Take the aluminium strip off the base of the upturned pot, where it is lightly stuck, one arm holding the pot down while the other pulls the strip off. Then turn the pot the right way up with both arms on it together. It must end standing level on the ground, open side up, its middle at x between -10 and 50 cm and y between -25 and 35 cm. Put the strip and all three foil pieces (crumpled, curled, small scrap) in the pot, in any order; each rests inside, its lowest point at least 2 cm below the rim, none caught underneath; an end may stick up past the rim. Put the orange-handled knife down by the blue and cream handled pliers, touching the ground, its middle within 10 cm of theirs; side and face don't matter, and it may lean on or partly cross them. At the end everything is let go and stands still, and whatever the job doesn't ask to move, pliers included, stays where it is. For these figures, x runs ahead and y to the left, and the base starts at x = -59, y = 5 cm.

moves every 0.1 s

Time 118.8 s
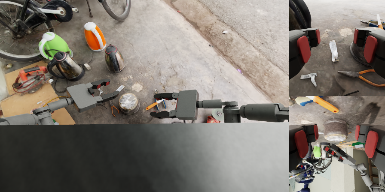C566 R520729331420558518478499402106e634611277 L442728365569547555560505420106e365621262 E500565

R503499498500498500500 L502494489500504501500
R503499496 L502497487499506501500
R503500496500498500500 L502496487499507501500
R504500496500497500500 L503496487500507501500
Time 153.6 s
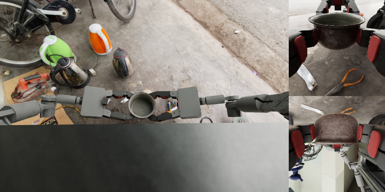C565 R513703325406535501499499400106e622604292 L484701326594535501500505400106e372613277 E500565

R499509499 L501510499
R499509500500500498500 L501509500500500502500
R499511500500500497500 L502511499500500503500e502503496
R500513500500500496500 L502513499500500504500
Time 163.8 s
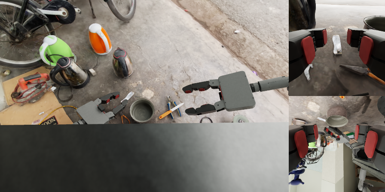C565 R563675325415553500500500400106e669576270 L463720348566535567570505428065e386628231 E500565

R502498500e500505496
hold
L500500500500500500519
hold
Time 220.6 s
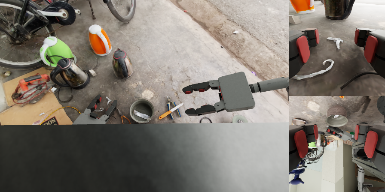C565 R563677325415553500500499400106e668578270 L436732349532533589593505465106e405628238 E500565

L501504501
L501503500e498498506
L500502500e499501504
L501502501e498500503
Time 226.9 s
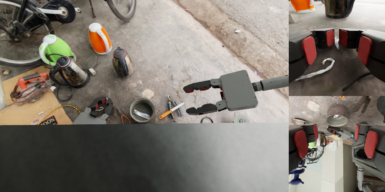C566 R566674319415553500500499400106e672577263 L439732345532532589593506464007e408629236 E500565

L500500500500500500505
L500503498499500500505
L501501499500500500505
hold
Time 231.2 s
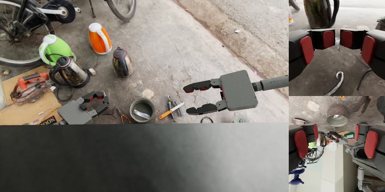C566 R566674319415553500500499400106e672577263 L440715344565534568571505429002e399630231 E500565

L518468491497518504500
L517479491497512504500
L513492492497506504500
L512496493497504504500
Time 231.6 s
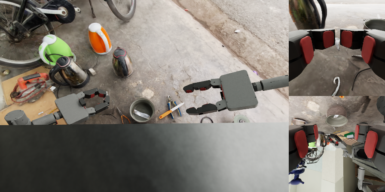C566 R566674319415553500500499400106e672577263 L446707341573540556559505419002e399630229 E500565

L513495493498504504500
L512496493498503504500
L512496493497503504500
L512496493498504503500
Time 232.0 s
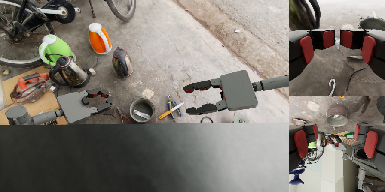C566 R566674319415553500499499400106e672577263 L451705339573546551554506416002e402630226 E500565

L508497496499502502500
L508498496498502502500
L511497494498503503500e499500495
L513496494498504504500e498500495
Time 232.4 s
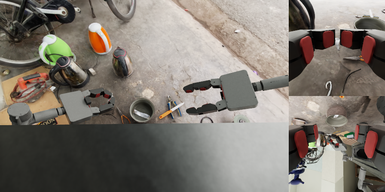C566 R566674319415553500499499400106e672577263 L456704337573550546551505414002e403630225 E500565

L513497494498504504500
L512497494498503504500
L512497494498503504500
L513497494497503503500e497500499
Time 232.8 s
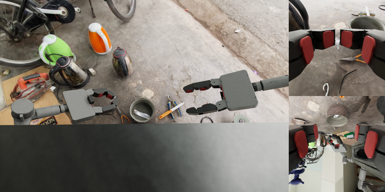C566 R566674319415553500499499400106e672577263 L461702334572555541546505412002e405630225 E500565

L507498496498502502500e492500499
L507499496499502502500
L511500496499503503500
L513499495499503504500
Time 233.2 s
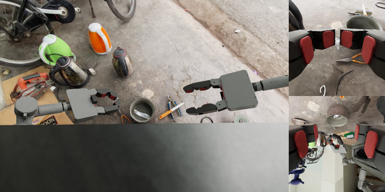C566 R566674319415553500499499400106e672577263 L465702332572559537543505410002e404630225 E500565

L513499495499503504500
L513499495499503504500e496501501
L513499495498503504500e493501502
L513499495498503504500
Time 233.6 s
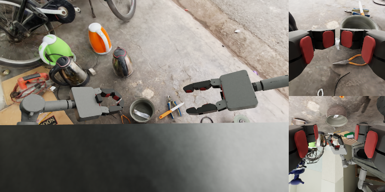C566 R566674319415553500499499400106e672577263 L471702330570564533539505408002e405631226 E500565

L510500496499503503500
L510500496499503502500
L512501496499503503500e496501504
L514501496499503504500e495501504
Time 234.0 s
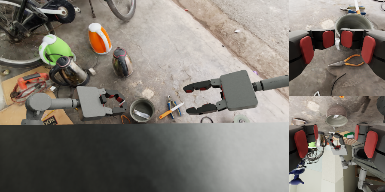C566 R566674319415553500499499400106e672577263 L476702328568567528534504406002e405631228 E500565

L514501496499503503500
L512502496499503503500
L513501496500503504500
L514501496499503504500e498501507
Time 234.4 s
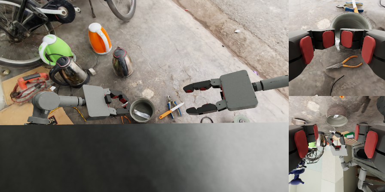C566 R566674319415553500499499400106e672577263 L480703326566571525530505405002e406631230 E500565

L512501497499502503500e493501508
L511501497499502503500
L512502496499503504500
L513502496499503504500
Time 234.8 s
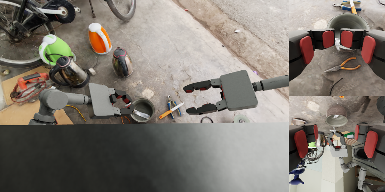C566 R566674319415553500499499400106e672577263 L486703325563575521526505404002e406631234 E500565

L514501497499503503500e496500512
L513502496499503503500e492500513
L512502497500503504500
L513502497499503504500
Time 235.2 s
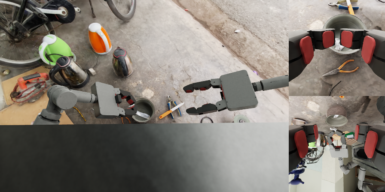C566 R566674319415553500499499400106e672577263 L492704323560578517522505403002e406631238 E500565

L512501497499503503500
L511500497500502502500e494499513
L510501497499502502500e491499513
L508502497499502503500
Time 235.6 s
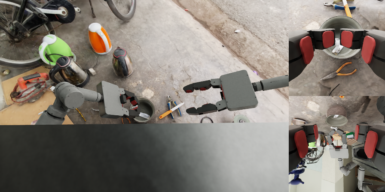C566 R566674319415553500499499400106e672577263 L496705322558580514519504402002e406631243 E500565

L508500499
L508500499500502502500
L507501498e494498513
L506500499500501502500e491498513
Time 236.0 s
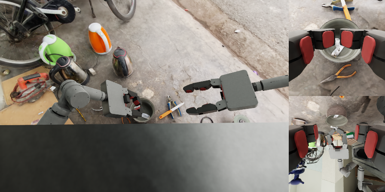C566 R566674319415553500499499400106e672577263 L500705321556582513516504401002e407630247 E500565

L504501499
L504501499499501501500
L504501498499501501500
L504500499
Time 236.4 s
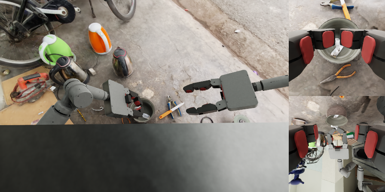C566 R566674319415553500499499400106e672577263 L501706320555583511515504401002e407630250 E500565

L504500499500501501500e494498510
L504500499e492497512
L503500500500501501500
L503500500
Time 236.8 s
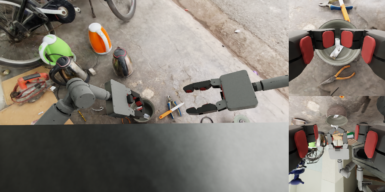C566 R566674319415553500499499400106e672577263 L503706320554584511514504401002e406629253 E500565

L504500500500501501500
L504500499
L503500499499501501500e497497509
L503500499e495497510
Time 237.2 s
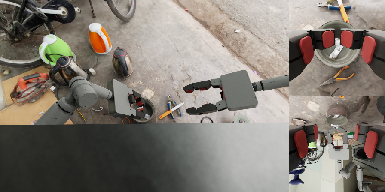C566 R566674319415553500499499400106e672577263 L505706320553584509513503401002e406628255 E500565

L503500500
L503500499500501501500
hold
hold
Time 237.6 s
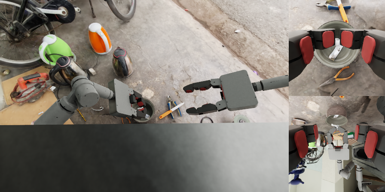C566 R566674319415553500499499400106e672577263 L505706319552585508511503401002e406628257 E500565

hold
hold
L502506500
L503511501500500501500
L503512500500500502500
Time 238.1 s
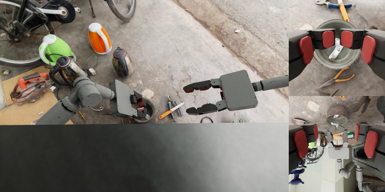C566 R566674319415553500499499400106e672577263 L506709319551585508512503401002e407628257 E500565

L502511500
L502510500500500501500e496498507
L502509500e496497509
L502508501500500502500
